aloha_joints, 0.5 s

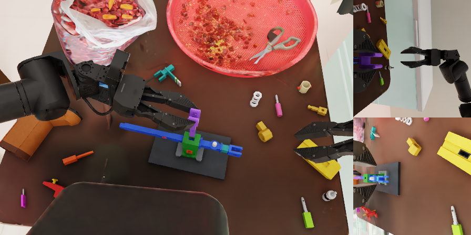R joints -57 -99 70 -113 134 -7 -58, 351 -312 179, 10 69 -71, -99 14 0, 32. L joints -77 51 -97 -102 64 -7 -42, 379 -49 220, -14 -95 -26, -99 15 0, 28. Camera 73 -45 819, 45 4 -89, 9 -100 0
[-1.340, 0.898, -1.700, -1.781, 1.115, -0.119, -0.736, 0.26, -0.993, -1.722, 1.221, -1.972, 2.341, -0.117, -1.015, 0.30]

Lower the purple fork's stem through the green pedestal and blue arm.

[-1.318, 0.887, -1.709, -1.756, 1.100, -0.141, -0.739, 0.15, -0.993, -1.722, 1.221, -1.972, 2.341, -0.117, -1.015, 0.31]
